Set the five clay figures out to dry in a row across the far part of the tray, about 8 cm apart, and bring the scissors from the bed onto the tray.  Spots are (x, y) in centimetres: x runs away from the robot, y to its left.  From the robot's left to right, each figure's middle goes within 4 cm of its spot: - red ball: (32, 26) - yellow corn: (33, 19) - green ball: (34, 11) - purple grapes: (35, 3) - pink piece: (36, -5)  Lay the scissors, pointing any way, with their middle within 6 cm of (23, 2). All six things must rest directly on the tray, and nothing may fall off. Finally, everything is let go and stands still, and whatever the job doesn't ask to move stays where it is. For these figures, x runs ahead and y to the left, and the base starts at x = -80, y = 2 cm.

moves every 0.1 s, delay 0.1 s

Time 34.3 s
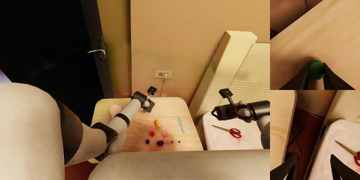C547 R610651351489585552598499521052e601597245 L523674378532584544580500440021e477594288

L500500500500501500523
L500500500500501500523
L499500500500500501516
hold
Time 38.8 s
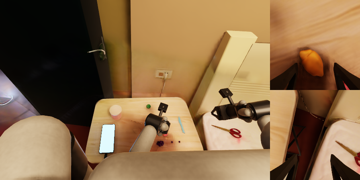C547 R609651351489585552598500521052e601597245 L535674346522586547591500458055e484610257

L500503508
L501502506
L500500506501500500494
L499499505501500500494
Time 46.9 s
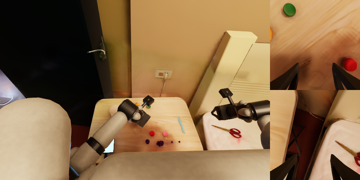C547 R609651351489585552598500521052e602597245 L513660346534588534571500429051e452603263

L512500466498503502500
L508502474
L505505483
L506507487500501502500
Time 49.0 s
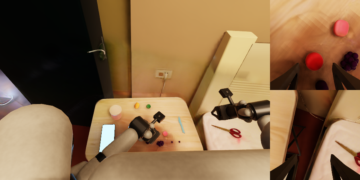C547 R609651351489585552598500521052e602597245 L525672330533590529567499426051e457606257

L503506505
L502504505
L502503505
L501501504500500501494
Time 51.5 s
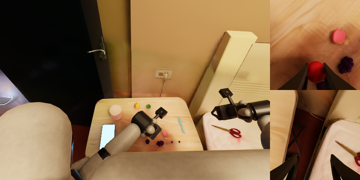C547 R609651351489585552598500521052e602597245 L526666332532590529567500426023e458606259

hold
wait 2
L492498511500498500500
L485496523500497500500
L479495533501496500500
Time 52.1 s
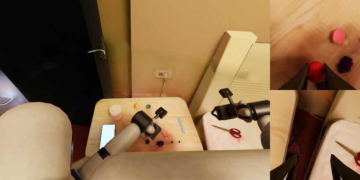C547 R609651351489585552598500521052e602597245 L524665335532590530568500427023e458605261

L479497534500496500500
L486499525499497499500
L487498527500497499500
L486499530501496498500
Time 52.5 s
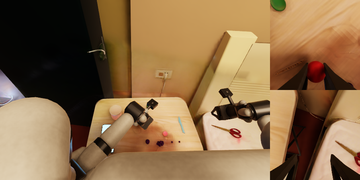C547 R609651351489585552598500521052e602597245 L515665346529591531572501431023e457603266

L484499532501496499500
L484498531500496499500
L485498532500496498500
L484498533501496498500
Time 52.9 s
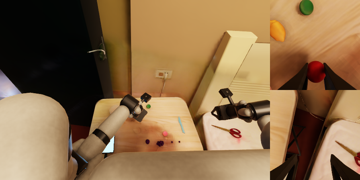C547 R609651351489585552598500521052e602597245 L507665358526591533577501436023e457601272

L484498532500497499500
L485498532500497499500
L484497533501496499500
L484499533501496499500
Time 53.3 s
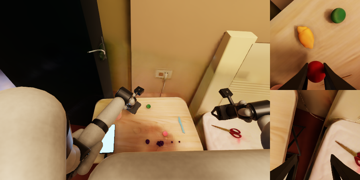C547 R609651351489585552598500521052e602597245 L499665369524591535581501441023e459597279

L486502530500496498500
L487501529501497499500
L493498521
L498504514501500499500
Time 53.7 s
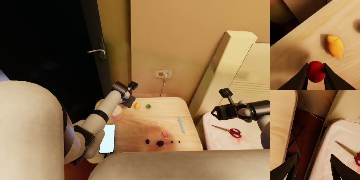C547 R609651351489585552598500521052e602597245 L492667379522590536583501445023e462593286

L498509510
L497512507500499499500
L499508507
L501505507
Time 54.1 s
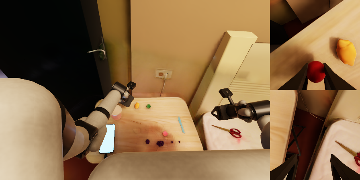C547 R609651351489585552598500521052e602597245 L491671382522590537584501446023e464591289

L501504507
L500504506
L500504505
L500504505
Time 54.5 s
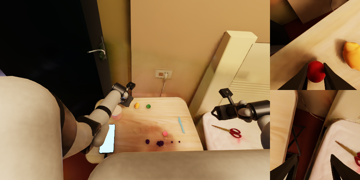C547 R609651351489585552598500521052e602597245 L490673383522590537584502446023e466590291

L501502504
L503500503
L503499502
L503499502
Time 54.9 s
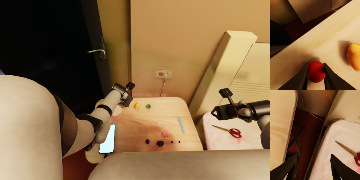C547 R609651351489585552598500521052e602597245 L489674384522590537584502446023e467589292

L502499501
L502499501
hold
hold
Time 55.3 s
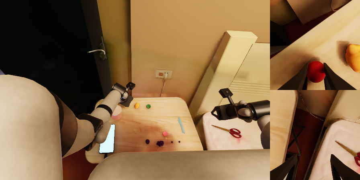C547 R609651351489585552598500521052e602597245 L490674384523590537584501446023e467589292

hold
hold
L500500501500499499523
L500500501500499499523
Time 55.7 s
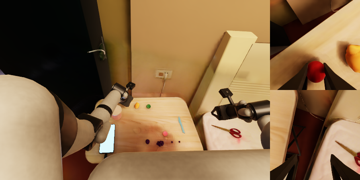C547 R609651351489585552598500521052e602597245 L490674385523590537584501446029e467589292

L500501499499500500517
L500501498
hold
hold
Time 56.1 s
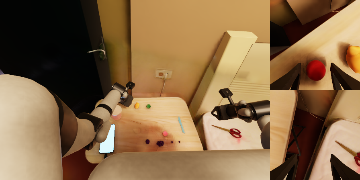C547 R609651351489585552598500521052e602596244 L490674385523590537584500446045e466589291

hold
R489502495499494500500 L497488495
R477503490498489499500 L493476490501499500500
R468506486497486498500 L483471489505494499500
R467508484497486498500 L473478485508489499500
R475506486498488498500 L475488484506490498500
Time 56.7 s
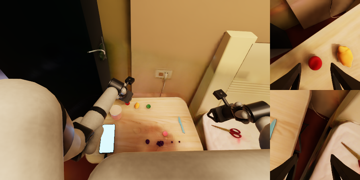C547 R600651347483586548593498536052e605594242 L487660383524586546587502451045e459594283

R475505487498488498500 L473491487506490498500
R472506486497486498500 L469486493508489498500
R473506487497487499500 L470487494508490498500
R475505486497488498500 L469492494507490498500
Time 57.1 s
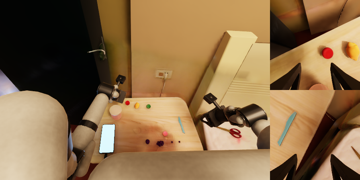C547 R590653342477588542585497552052e608591240 L477653381520579557593503463045e455601272

R473505486498487498500 L467493496508489497500
R472505487498488499500 L468492499509490498500
R475506486498488498500 L468493499509490498505
R472505486498486497500 L467492500509489497505
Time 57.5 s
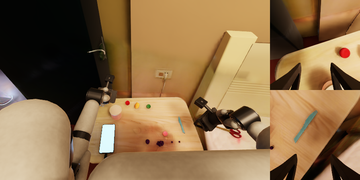C547 R580654337474589536576496565052e611587241 L466649380515571569597503476047e455605264

R474503488498487498500e511486509 L468493500508490497500
R475502489498488498500e510485512 L470492500509490497500
R475498493499487498500 L469490501510489496500
R475499494500488498500 L470492500508490496500
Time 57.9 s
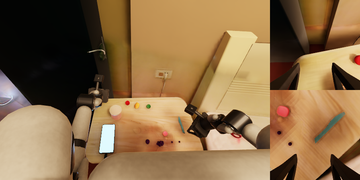C547 R568657330469591527563498578052e614583244 L452645381507561579599501490049e456607260

R475500493500487497500 L484496499504494498500
R470500491499485497500 L497499499
R475498493499488499500
R478498496500489499500e502491517
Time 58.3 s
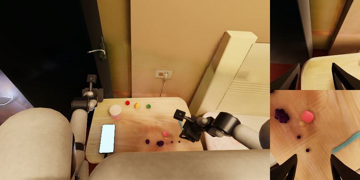C547 R557659324468593519548499588052e614581249 L448644381505558581600500495049e457608258

R472500494500486498500e499492521
R476500493500488498500
R482500500501490497500
R479502498500489498500
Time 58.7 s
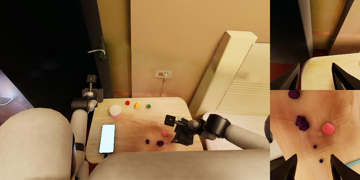C547 R549659322469594514533497594052e614579254 L448645381504558581600500495049e457608258

R474504491498489500500
R486501498500494499500e497497513
R490502503500494499500e497496514
R491504503500494499500
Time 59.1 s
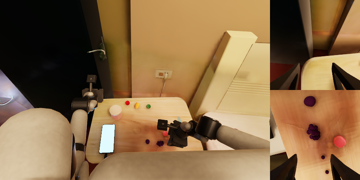C547 R542662317468595507522500598052e612580258 L448644381504558582600500495049e457608258

R491505503501494499500
R490505499500495500500
R493505500500496500500
R493503501500496500500
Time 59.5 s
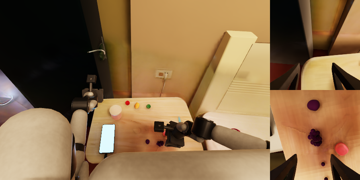C547 R539664317469595505515500599052e610580261 L448644381504558582600500496049e457608258

R493503500500496499500
R493504500500496499500
R494503500500497500500e497498508
R497501501e499497506
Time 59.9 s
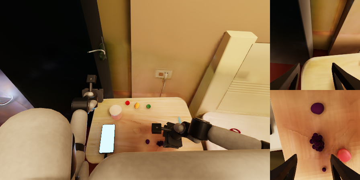C547 R537666316470595502510501599052e609581262 L448644381504558582600500496049e457608258

R498498503
R499498504
R499498503
R499499502
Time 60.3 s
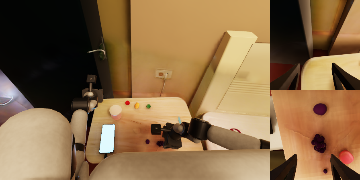C547 R537666316469595502510501600052e609580263 L448644381504558582600500496049e457608258

R499499502
hold
hold
hold
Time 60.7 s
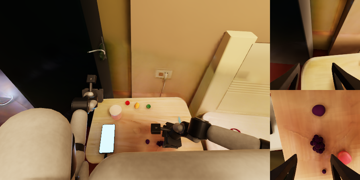C547 R536666317469595502510501600052e608581264 L448644381504558582600500496049e457608258

hold
R497508502
R494515503
R492516503
R493509501
R495508499
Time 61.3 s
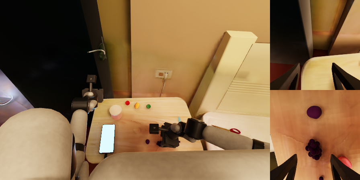C547 R535670319469595503510501599052e606583265 L448644381504558582600500496049e457608258

R496509499
R497510498
R496508496
R496508495
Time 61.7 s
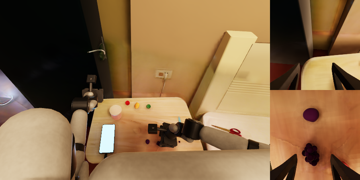C547 R534672320469595503510500599052e604585265 L448644381504558582600500496049e457608258

R497509496
R497507496
R498506496
R498506497
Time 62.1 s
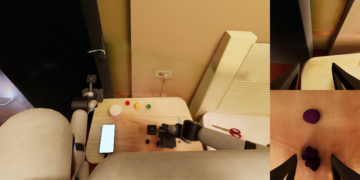C547 R533674320469595503510500599052e603586265 L448644381504558582600500496049e457608258

R498505496
R498503496
R499502496
R499502496
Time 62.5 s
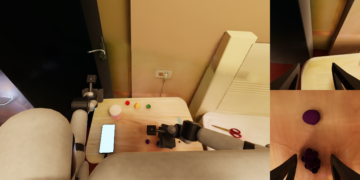C547 R533675320469595503510500599052e602587265 L448644381504558582600500496049e457608258

R499503496
R499502497
hold
hold
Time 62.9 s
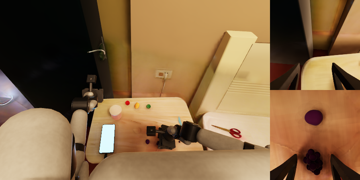C547 R532676319469595503510500599052e602587265 L448644381504558582600500496049e457608258

hold
R500500499500500500494
R500500499500500500494
R501501499500500500488
R501500500500500499488
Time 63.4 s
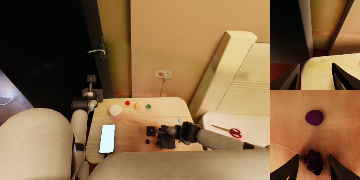C547 R532676319469595503510500600042e602587264 L448644381504558582600500496049e457608258

R500500501500500500488
R500500501500500500488
R500499502500500500488
R500499501500500500488
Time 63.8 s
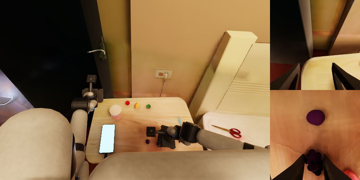C547 R532676318469595503510500600028e602587264 L448644381504558582600500496049e457608258

R501499501500500500494
R500500500500500500494
R500493500500500500494
R500487500500500500504
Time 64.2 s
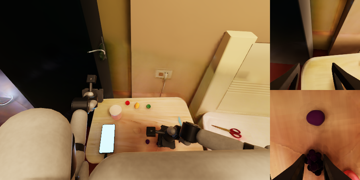C547 R532676318469595503510500600028e603587264 L448644381504558582600500496049e457608258

R500478500
R502473500
R502482500
R501494499
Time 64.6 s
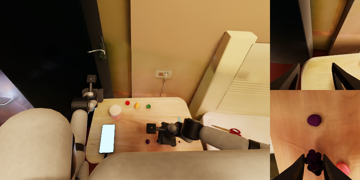C547 R531666320469595505510498599028e605584265 L448644381504558582600500496049e457608258

R501501496
R501501496
R501501496
R501501496
R501501497
hold
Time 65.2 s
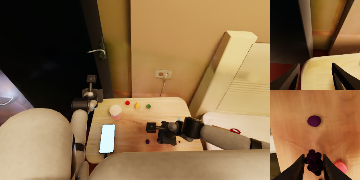C547 R532667319469595504510499600028e605584265 L448644381504558582600500496049e457608258

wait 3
R502496514500505500500
R505492528500511500500
R507490542501513500500
R504492544502513500500
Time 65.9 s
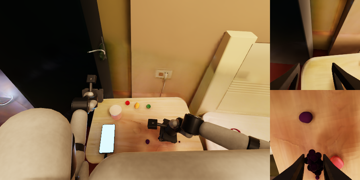C547 R534666326470595506521501598028e603585267 L448644381504558582600500496049e457608258

R504495538501512500500
R503496538501512501500
R505497541501512501500
R506497542501513500500
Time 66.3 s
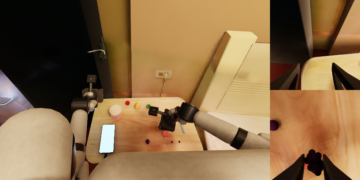C547 R537666341472596510537501593028e597589271 L448644381504558582600500496049e457608258

R501496527501508500500
R500496528501508501500
R504499534501511501500
R507497543502513500500
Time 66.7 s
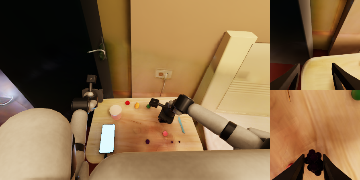C547 R539666351474596513550502587028e591591276 L448644381504558582600500496049e457608258

R502494529502508500500
R501497529502508500500
R505501534502511500500
R509501540502512499500
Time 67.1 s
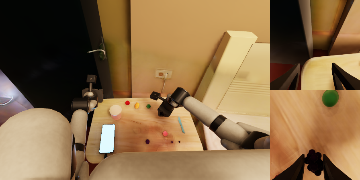C547 R540668362475596516561503579028e584592281 L448644381504558582600500496049e457608258

R502497531503508500500
R500502523503505500500
R502509516502503499500
R504511513502503498500
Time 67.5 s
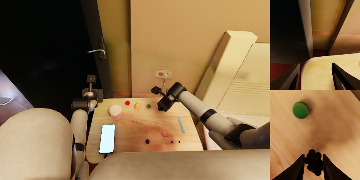C547 R540670370476596518567503574028e576592286 L448644381504558582600500496049e457608258

R502507512502503499500
R501504513502502499500
R502503511
R503502511503502499500
